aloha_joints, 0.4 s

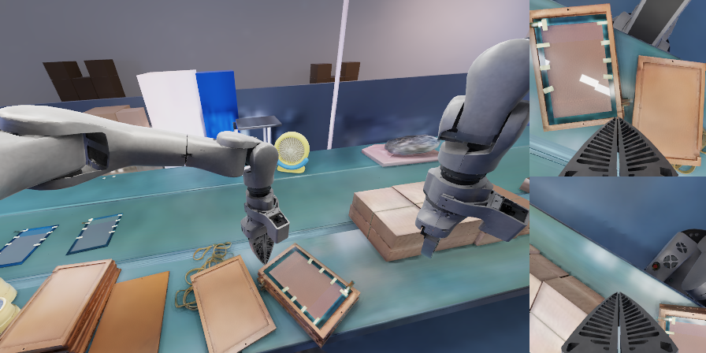R joints 85 -52 -163 -128 -58 61 22, 237 -341 205, 14 -18 -97, -64 73 -22, 0. L joints -22 33 107 -103 -4 14 -74, 313 55 101, -3 1 -100, -57 82 2, 0. Base. Camera -115 26 632, 87 3 -50, 1 -100 -4
[-0.386, 0.581, 1.873, -1.800, -0.064, 0.239, -1.299, 0.00, 1.486, -0.908, -2.841, -2.228, -1.009, 1.062, 0.382, 0.00, 0.000, 0.000, 0.000]

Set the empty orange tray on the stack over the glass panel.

[-0.631, 0.824, 2.235, -2.112, 0.093, 0.243, -1.198, 0.00, 1.486, -0.908, -2.841, -2.228, -1.009, 1.062, 0.382, 0.00, 0.000, 0.000, -0.001]
